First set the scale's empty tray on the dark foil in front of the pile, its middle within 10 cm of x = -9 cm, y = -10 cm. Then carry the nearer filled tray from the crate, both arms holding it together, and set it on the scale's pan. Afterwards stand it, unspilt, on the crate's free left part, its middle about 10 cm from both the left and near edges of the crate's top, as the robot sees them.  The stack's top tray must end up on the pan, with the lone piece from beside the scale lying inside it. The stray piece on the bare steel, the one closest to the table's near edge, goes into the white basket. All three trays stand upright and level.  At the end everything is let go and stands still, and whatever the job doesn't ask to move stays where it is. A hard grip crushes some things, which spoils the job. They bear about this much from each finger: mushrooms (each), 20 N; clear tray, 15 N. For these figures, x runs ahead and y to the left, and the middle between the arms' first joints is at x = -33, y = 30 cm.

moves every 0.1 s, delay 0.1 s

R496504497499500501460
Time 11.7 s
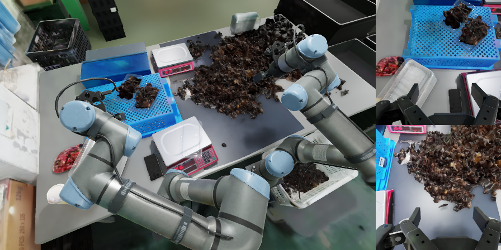C560 R591658408484589543592498538087 L420654339480587546593502538088

R491508493498501502460
R479520484495502506460
R470528478493503508460
R459539469489504511460
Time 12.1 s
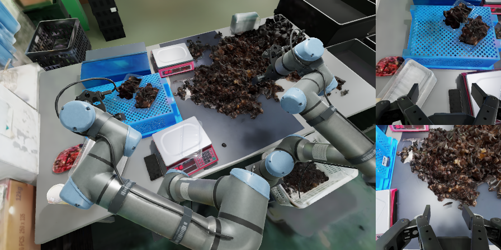C560 R587663404481590540593504536051 L420654339480587546593502538088

R452544465488505512469
R448548461487506514479
R448548461487506514495
R449548461487506514500
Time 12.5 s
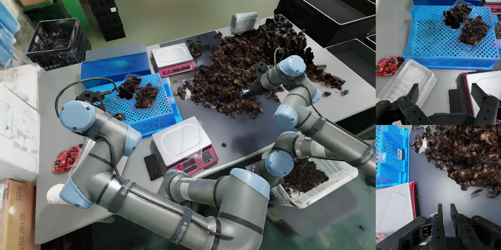C560 R569679391469591528593523528016 L420654339480587546593502538088

R448548461486505514500
R448548461487505514500
R448548461486505514500
R449549461487506513500
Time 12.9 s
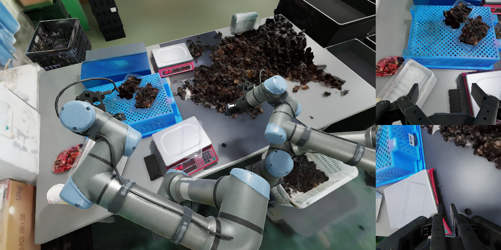C560 R550697377454588515589543517015 L420654339480587546593502538088

R449549461486506513500
R454543465489505511500
R460538470490504510500
R473525480493502507500
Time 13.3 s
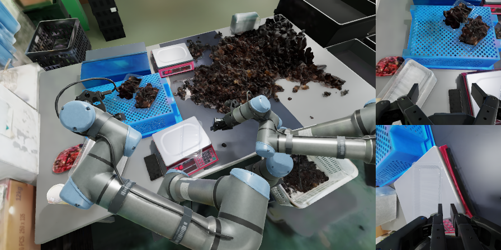C560 R533713364441581505581559503015 L420654339480587546593502538088

R483518487495502505500
R493506494
R497503497
hold
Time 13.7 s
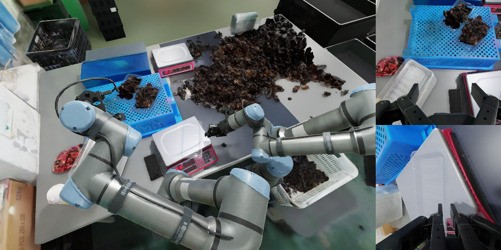C560 R527719359437578502578563497015 L420654339480587546593502538088

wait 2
R496504500
R493508500
R487516499
R484521499
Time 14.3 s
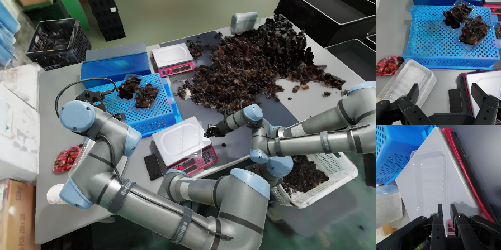C560 R525721359437577502577563497015 L420654339480587546593502538088

R484522499
R487518500
R490513500
R491511500
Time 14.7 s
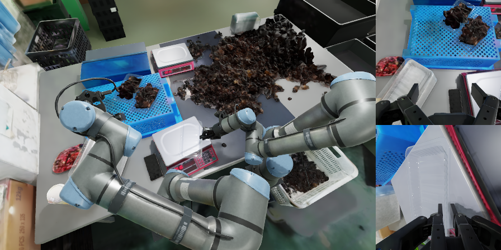C560 R519728359437577502577563497015 L420654339480587546593502538088

R495506500
R498502500
R499501501500500500491
R498502501500500500491
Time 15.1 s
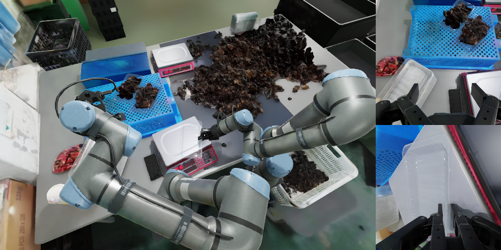C560 R518730359437578502578563497015 L420654339480587546593502538088

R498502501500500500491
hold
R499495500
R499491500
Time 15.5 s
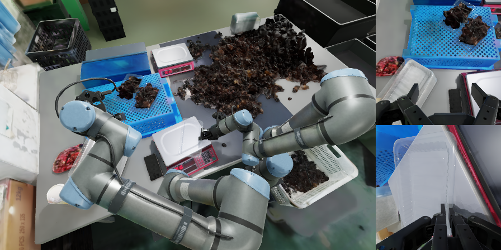C560 R517731359437578502578563497007 L420654339480587546593502538088

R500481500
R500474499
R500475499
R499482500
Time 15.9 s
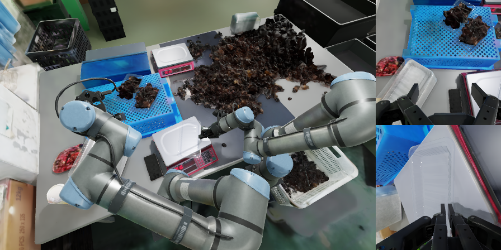C560 R517724359437578502578563497007 L420654339480587546593502538088

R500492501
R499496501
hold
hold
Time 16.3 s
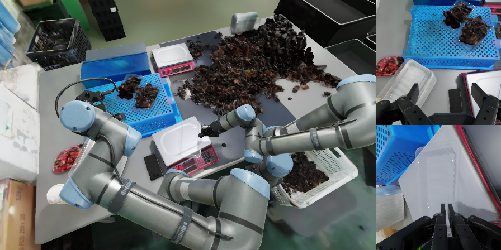C560 R517721359437578502578563497007 L420654339480587546593502538088

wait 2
R502501500500500500510
R504502500500500500510
R509505499500500500510
R511506499
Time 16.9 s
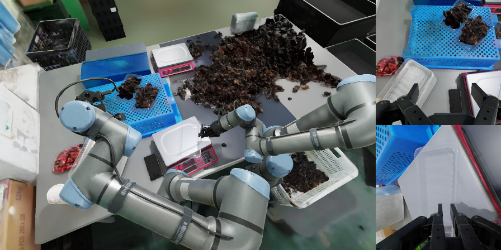C560 R518721359437578502578563497016 L420654339480587546593502538088

R511506500
R508504500
R501507500
R495510500
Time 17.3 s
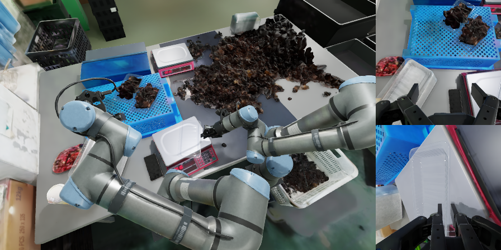C560 R521723359437578502577563497016 L420654339480587546593502538088

R490515500
R489516501
R490515500
R491513501
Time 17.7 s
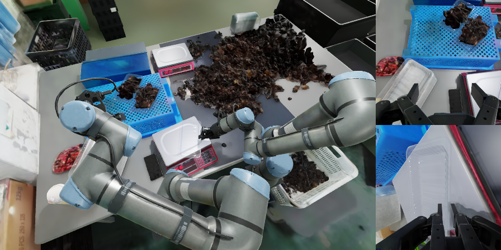C560 R518727359437578502577563497016 L420654339480587546593502538088

R495507500
R498503500
hold
hold
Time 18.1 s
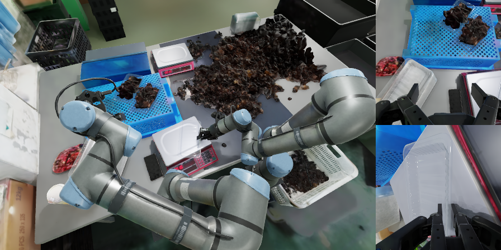C560 R516730359437578502577563497016 L420654339480587546593502538088

hold
hold
R499502500500500500490
R498503500500500500490
R498503500500500500490
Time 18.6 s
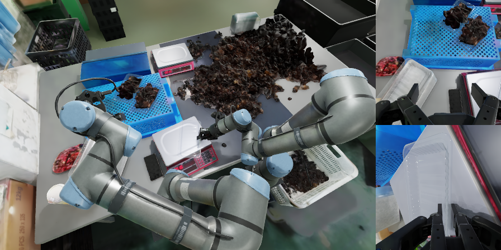C560 R516730359437578502578563497012 L420654339480587546593502538088

hold
R500496500
R500491500
R499480500
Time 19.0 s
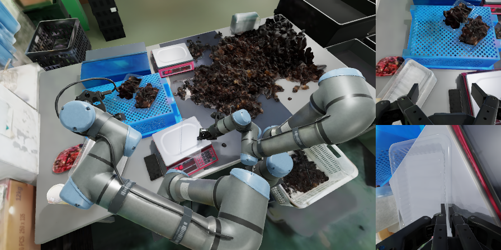C560 R515730359437578502578563497006 L420654339480587546593502538088

R499474501
R499475501
R500482500
R499491500
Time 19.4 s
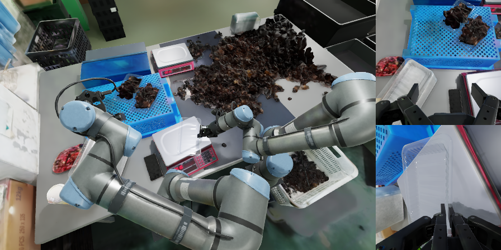C560 R515722359437578502578563497006 L420654339480587546593502538088

R499496500
hold
hold
hold
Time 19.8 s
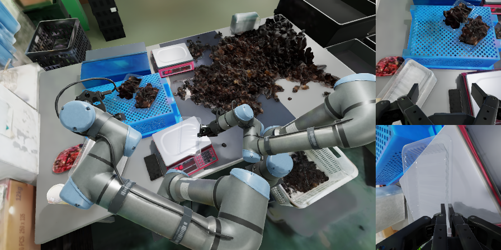C560 R515721359437578502578563497006 L420654339480587546593502538088

hold
R505500502
R510500504500498499500
R525500511500495499500
R535500516500492498500
R550499524500490499500
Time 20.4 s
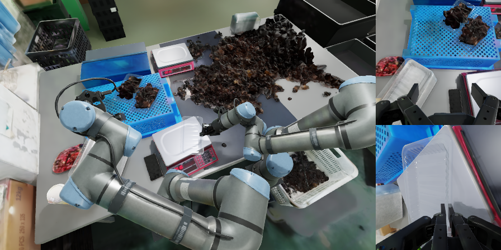C560 R521721361438578500578562500006 L420654339480587546593502538088

R558500527500488498500
R566502528501487498500
R568504525501487498500
R569510520501488499500
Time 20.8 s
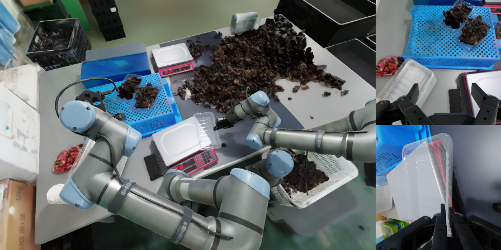C560 R542721371441580491579560513006 L420654339480587546593502538088

R569513516500488500500
R569520510500489500500
R569523506500490500500
R568528501500492500500
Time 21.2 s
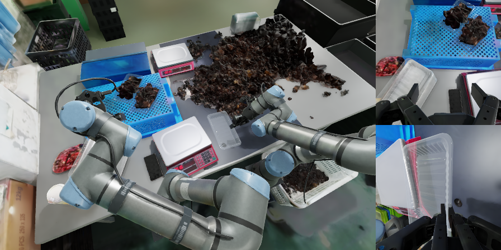C560 R568727376443580482577559524006 L420654339480587546593502538088

R567529499500492501500
R564530500500493501500
R562530502500493501500
R555529506500496500500
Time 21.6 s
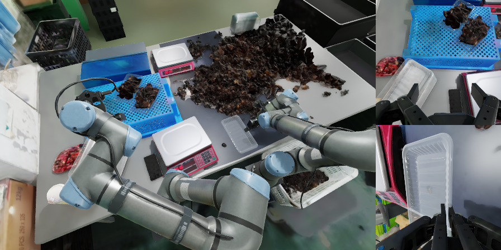C560 R592738376445580477573560532006 L420654339480587546593502538088

R549528508500497500500
R542528512
R540528513
R529525511
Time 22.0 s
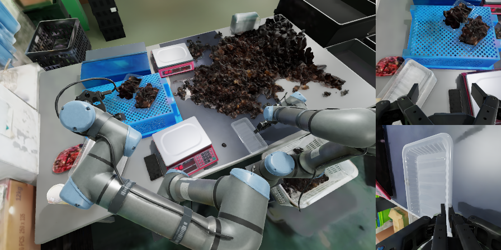C560 R609748380445580475572560534006 L420654339480587546593502538088

R520521508
R509517504
R505514502
R501508500
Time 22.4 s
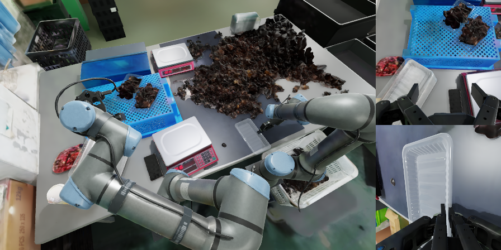C560 R616756383445580475572560534006 L420654339480587546593502538088

R500504499
R501499500500500500509
R502498501500500500509
R502497501500500500509
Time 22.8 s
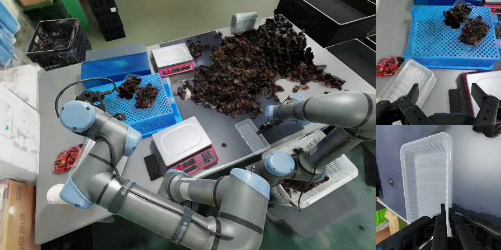C560 R616757383445580475572560534010 L420654339480587546593502538088

R502498501
hold
hold
hold
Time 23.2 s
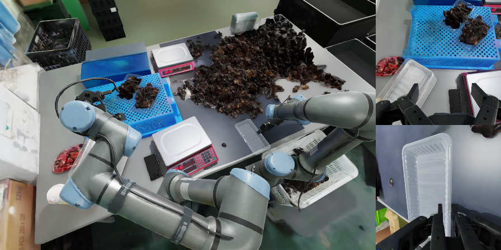C560 R617756383445580475572560534015 L420654339480587546593502538088

hold
R504494502 L501501501500500500460
R508489504 L502502502500501501460
R513476507 L504504505499502502460
R516467508 L505506507498502503460
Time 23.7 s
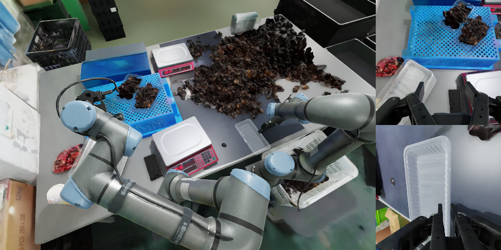C560 R619754384445580475572560534015 L420654339480587546593502537064

R501459504 L508509511498503504460
R485457499 L509511513498504504469
R463449493 L512514517497506505479
R455443491 L514515519496506506494
